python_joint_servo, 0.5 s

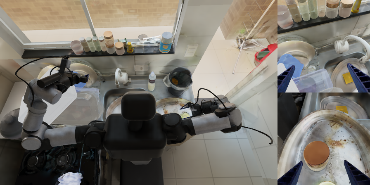R joints 102 -113 -58 -87 7 -76 -54, 194 -356 221, -2 84 -55, 100 3 1, 79. L joints 42 94 108 -119 112 83 69, 336 327 598, 80 -19 -57, -25 -97 -2, 103. Camera -188 -35 1296, 48 1 -88, -2 -100 -2
right.servo_j([1.775, -1.971, -1.007, -1.522, 0.127, -1.320, -0.942])
right.gripper.move(0.079)
left.servo_j([0.731, 1.646, 1.877, -2.073, 1.957, 1.442, 1.204])
left.gripper.move(0.103)

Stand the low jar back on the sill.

right.servo_j([2.345, -1.980, -1.498, -1.521, 0.100, -1.299, -0.996])
right.gripper.move(0.080)
